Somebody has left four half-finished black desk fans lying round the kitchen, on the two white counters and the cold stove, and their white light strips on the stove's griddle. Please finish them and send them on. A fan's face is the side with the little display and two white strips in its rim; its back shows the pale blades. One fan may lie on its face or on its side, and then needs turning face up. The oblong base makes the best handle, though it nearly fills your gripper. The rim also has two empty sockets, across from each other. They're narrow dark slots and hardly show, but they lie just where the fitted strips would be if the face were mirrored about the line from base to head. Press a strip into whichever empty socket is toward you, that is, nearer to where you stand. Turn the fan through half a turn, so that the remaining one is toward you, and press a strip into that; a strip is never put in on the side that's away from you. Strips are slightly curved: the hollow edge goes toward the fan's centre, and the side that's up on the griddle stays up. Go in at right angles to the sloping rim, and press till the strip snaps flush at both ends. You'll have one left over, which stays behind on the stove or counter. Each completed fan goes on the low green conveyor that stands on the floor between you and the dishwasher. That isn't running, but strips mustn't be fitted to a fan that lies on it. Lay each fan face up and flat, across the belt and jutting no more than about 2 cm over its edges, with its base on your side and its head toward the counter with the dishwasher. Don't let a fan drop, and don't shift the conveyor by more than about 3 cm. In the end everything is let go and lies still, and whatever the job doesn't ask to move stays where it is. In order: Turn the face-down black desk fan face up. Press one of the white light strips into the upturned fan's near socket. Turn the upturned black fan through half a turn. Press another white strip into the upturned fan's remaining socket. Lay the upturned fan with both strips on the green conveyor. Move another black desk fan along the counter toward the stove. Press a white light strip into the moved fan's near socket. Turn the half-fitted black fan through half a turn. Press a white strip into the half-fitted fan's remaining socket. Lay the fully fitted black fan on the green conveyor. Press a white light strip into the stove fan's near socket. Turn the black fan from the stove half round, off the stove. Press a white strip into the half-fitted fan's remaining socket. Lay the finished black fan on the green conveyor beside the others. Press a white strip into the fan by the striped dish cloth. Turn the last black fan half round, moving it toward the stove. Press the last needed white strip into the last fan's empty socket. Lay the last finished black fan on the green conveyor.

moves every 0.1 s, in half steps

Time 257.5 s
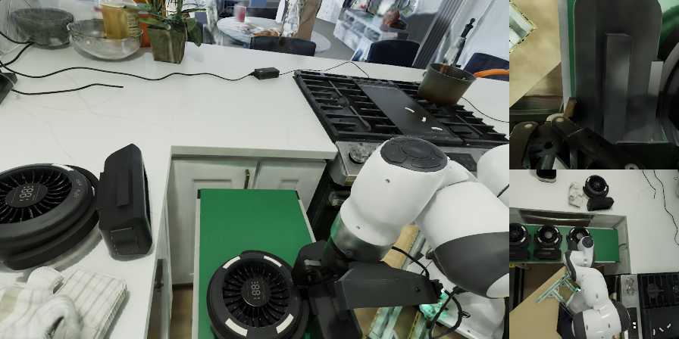C539 R555630315499600499401499487089e647490328

R513476504
R513440504
R514408506
R506374512499506498460
R502354517499510498460
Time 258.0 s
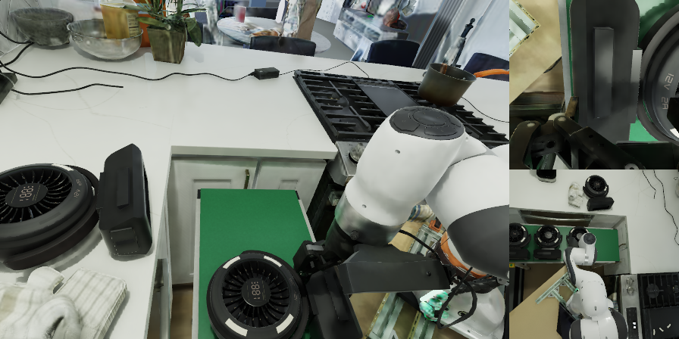C539 R553616316499600500401499489081e656491326

R503364546499520498460
R505382572498528496460
R516430620499534494468
R526470653499536494478
R535500673496536493488
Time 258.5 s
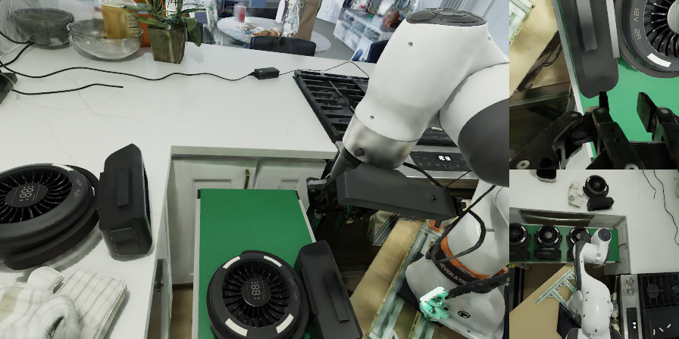C539 R550596334497600502400497508034e667494324

R539516678496536493500
R544522678495534494500e469494484
R543522673495532494500e457490491
R540524671495532494500
R533524670495530494500
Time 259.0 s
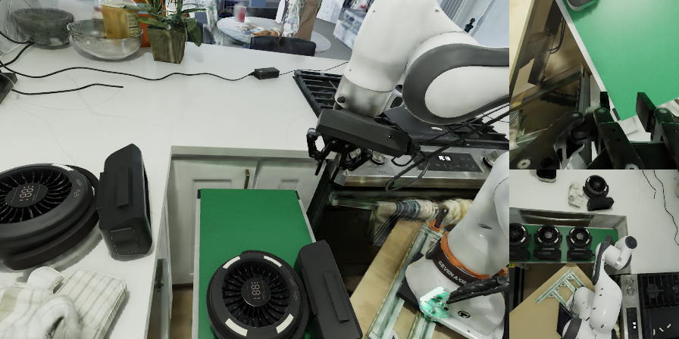C539 R556596370498600503406498534033e662493321

R529524667494530496500
R528524665492530497500
R544524653492530497500
R559526643492530497500
R585524623494530496500
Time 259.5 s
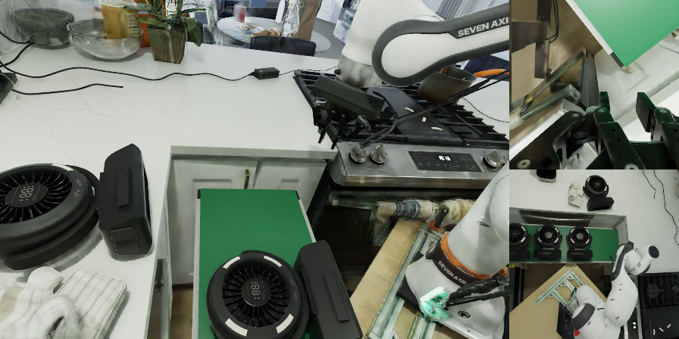C539 R565596401499600502417498555033e653491325

R605524608494530496500
R630522588495530498500
R648520575495530498500
R662520563493530499500
R672520551494530501500
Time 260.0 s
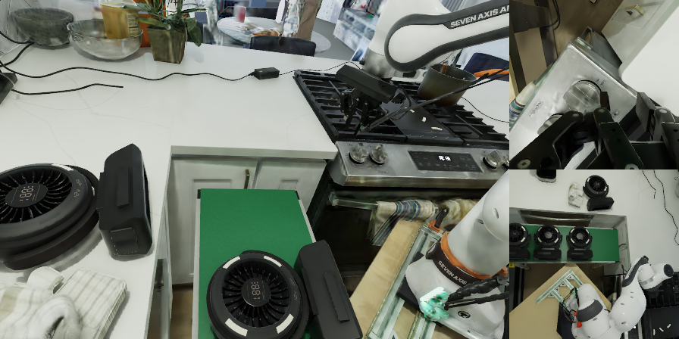C539 R590596423500600503432498574033e652490326

R675520543494530501500
R675520539494530501500
R672520538494530501500
R668520540492528502500
R664520544492528502500
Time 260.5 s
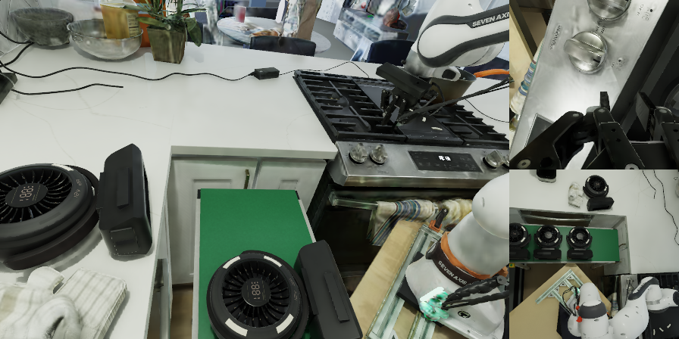C539 R623596435501600503452498588033e653491324

R660520553492528502500
R658522563494530501500
R656524573491530500500
R655526583493530499500e464486610
R654528590493530499500
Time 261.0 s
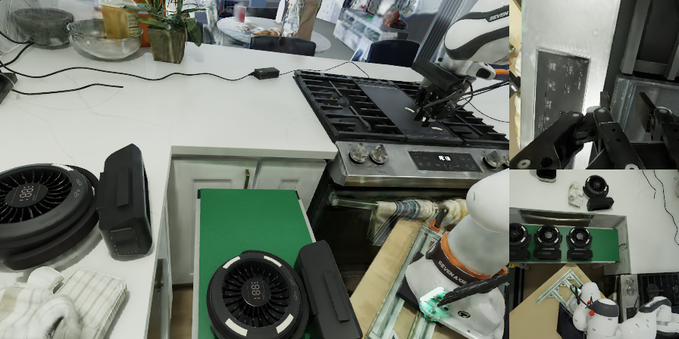C539 R655594448501600503474497596033e652490332

R650530596492530502500
R646532601493530504500
R644530606493530504500
R644530611492530502500
R609546595492524502500
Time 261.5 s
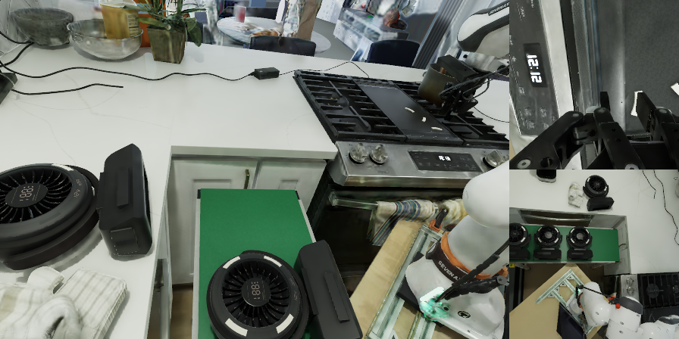C539 R684594465501600504497496600033e648490353

R576564578490516503500
R533574548490506503500
R508576525490500503500
R494566510493498504500
R490556503496496505500
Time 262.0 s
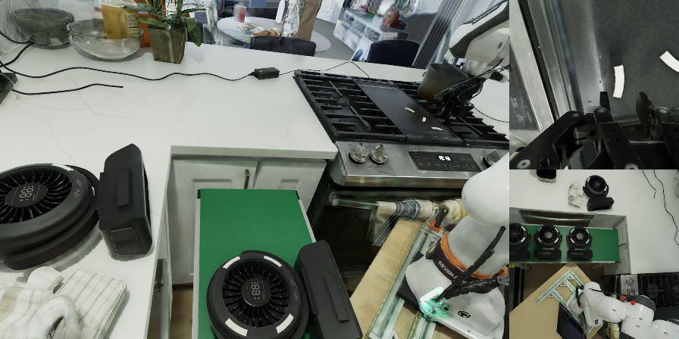C539 R693603473503600500504500600033e645495369

R489546501498496505500
R488542499498496505500
R490540498499496507500
R489540497498496505500
R489538497500494504500
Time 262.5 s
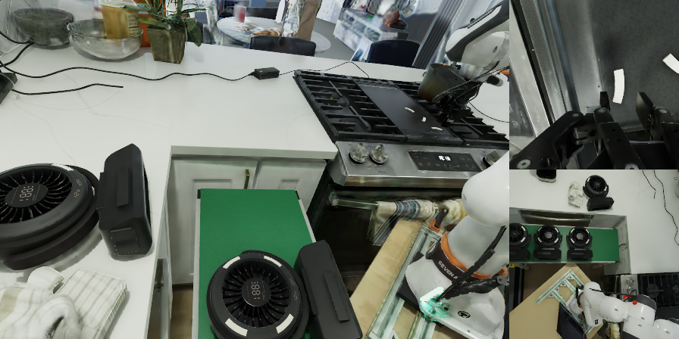C539 R693606473502600500504500600033e645496371

R489536497500494504500
R488534495500496504500
R487532493499496507500
R487530491499496507500
R487528491499496507500
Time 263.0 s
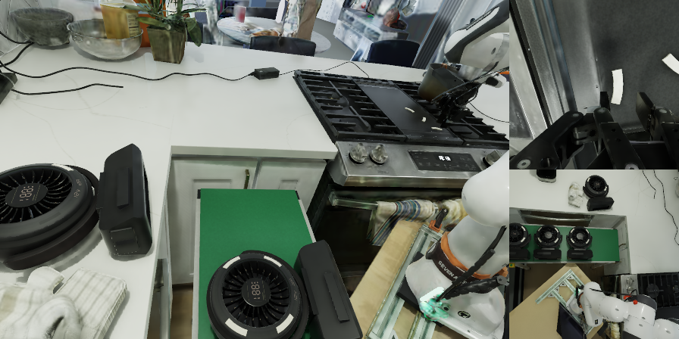C539 R693607474502600500504500600033e645496372

R487528491498496505500
R487528491498496505500
R489526492
R493518495
R495508498
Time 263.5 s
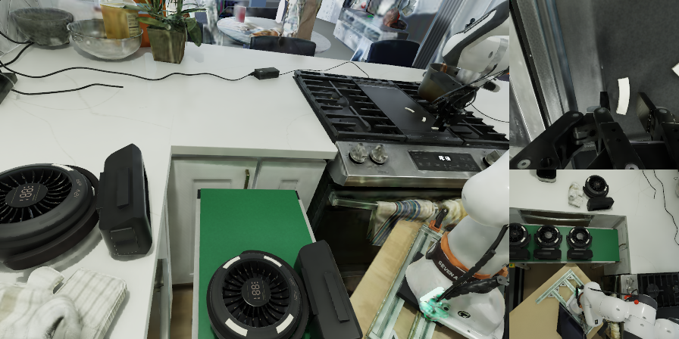C539 R692610473500600499502501600033e645496373

hold
R496496502
R498496501
R498496501
R497496499
R497496499
R497496499
R497496499
R497496499
R497496499
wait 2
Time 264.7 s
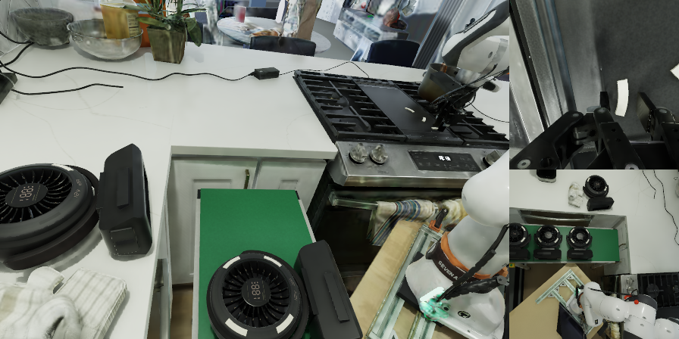C539 R691610473500600500502500600033e645496373

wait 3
R499506498
R500510500
R500512500500500500492
R501512502500500500492
R501512502500500500487
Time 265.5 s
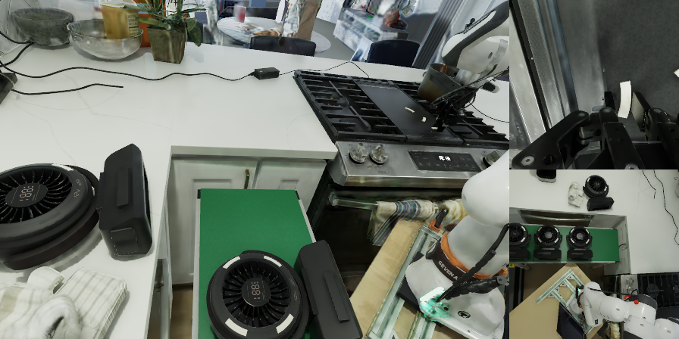C539 R691611472500600499502501600024e645496373

R500514504502500499493
R501512506502500499491
R501510506
R501508506500500500495
R502508504
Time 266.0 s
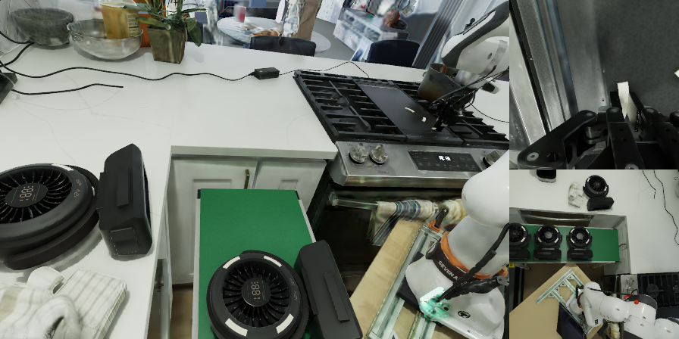C539 R691611473500600500502500600013e644496373

R502508504500500500495
R502508504
R502508504500500500494
R502508504500500500495
R502506504500500500489
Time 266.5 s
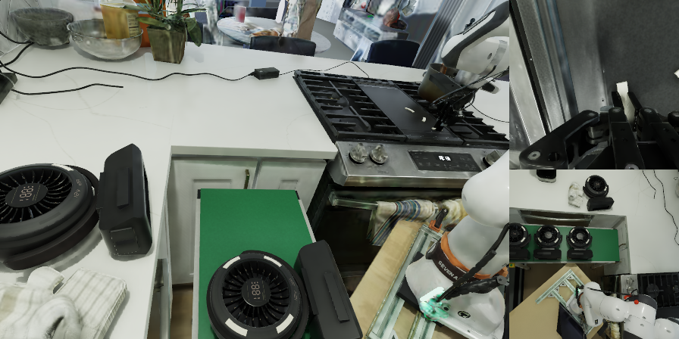C539 R691611473500600500502500600011e644496373

R502506504500500500489
R502506504500500500489
R502506504
R502506504
R502506504
R502506504
R502506504
R502506504
R504506503
R504486503
R504464503
R491416500500488500490
R480368497501476502490
R454334485501460502490
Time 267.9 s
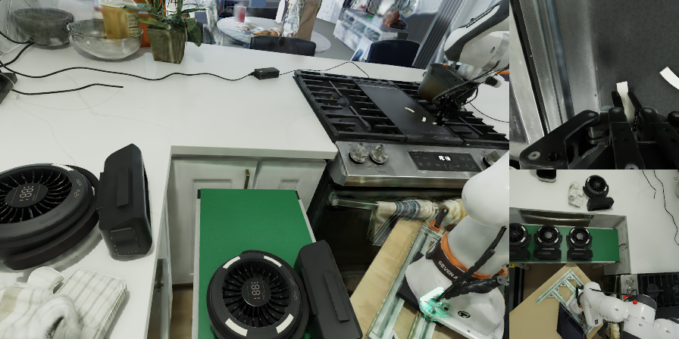C539 R689604475499600501496499600011e645495370

R434316471502446504490
R398350453504440503490
R369392441504436503490
R344438432503434501490
R329472424503434501490
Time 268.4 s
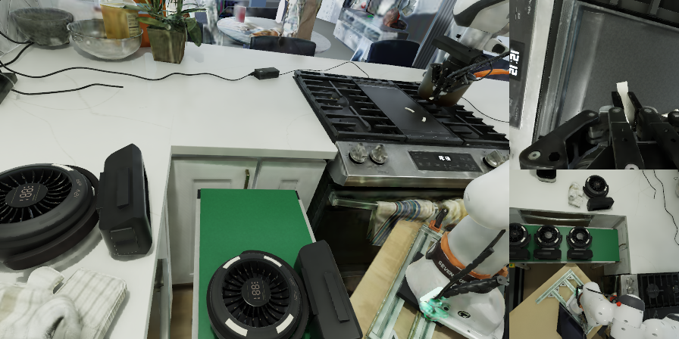C539 R667582471494600504460494591011e646490353

R324488419504434500490
R326490418506434499490
R330488423511434499490
R334488425513434498490
R336488429514436497490
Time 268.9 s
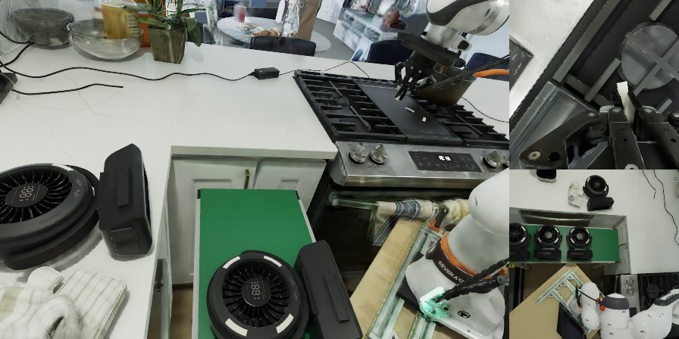C539 R630582460490599504427490567011e647489341

R338488432514436497490
R339488436514436497490
R338488439514436497490
R338488441515436499490
R335490445515436499490
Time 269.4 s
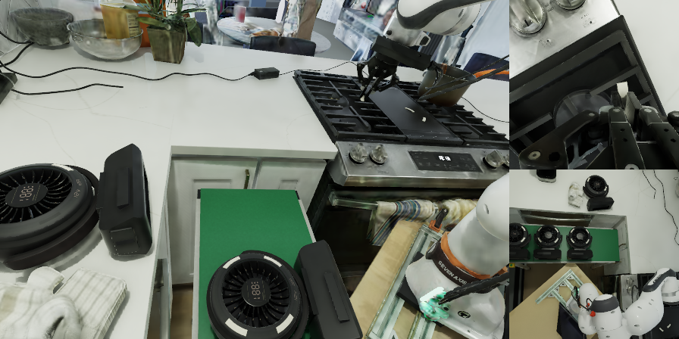C539 R595582450489599507406487531011e647489336

R333490446516436501490
R331490447516436501490
R329490450515436499490
R327492456515436499490
R325492461514436497490
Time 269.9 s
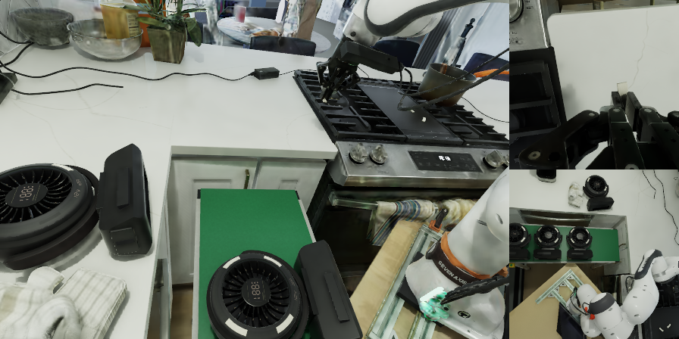C539 R562582438484598511402485490011e643489338

R322490467514438497490
R318490469516438496490
R315490471516438496490
R313490472518438495490
R312490475518436495490
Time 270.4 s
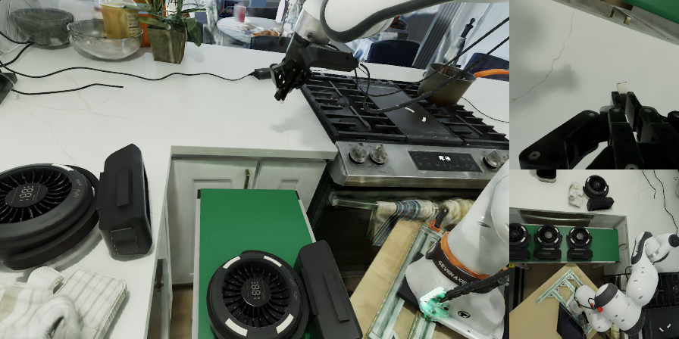C539 R527582427480597512414488451011e631490346

R311490477520436494490
R310490480521436494490
R309490483523438493490
R307490482525438492490
R305488483525438492490
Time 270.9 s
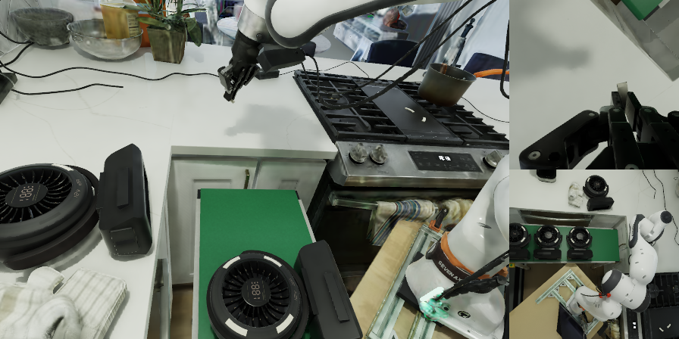C539 R493583418476596514440496420011e613495354

R304488481525438492490
R318488469524438490490
R331488458526440489490
R357486436528440488490
R377484417528440488490
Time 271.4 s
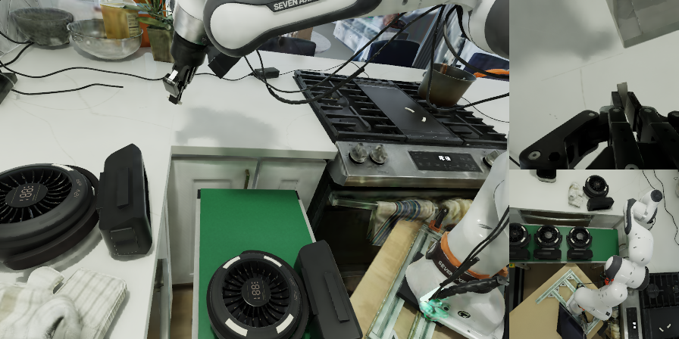C539 R462584405472595516476509403011e595506359

R408480390528440488490
R431478369529440490490
R454476353530442489490
R469474343532442488490
R478474338532442488490
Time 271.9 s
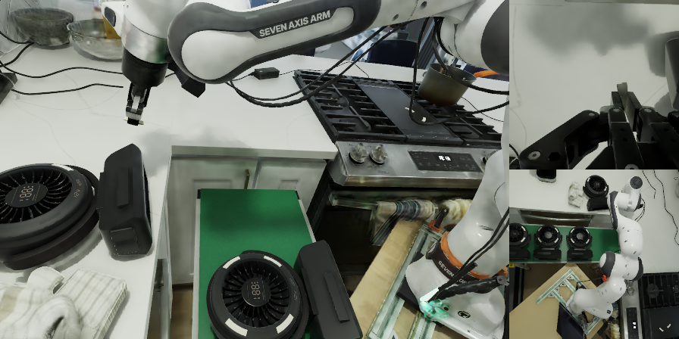C539 R449583374469594517515523404011e588510353

R483476338533442490490
R484478342535442489490
R485478344535444489490
R483480343535444489490
R477480341535444489490
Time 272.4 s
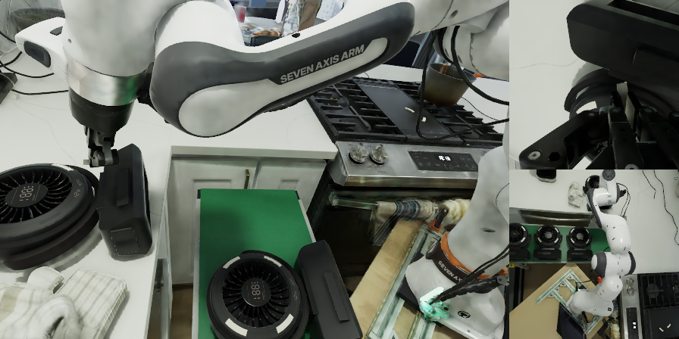C539 R446583338467592520551535421011e586511343

R471478342536444491490
R465478343536444491490
R460500399529460494490
R455520456522476495490
R456528511515490499490
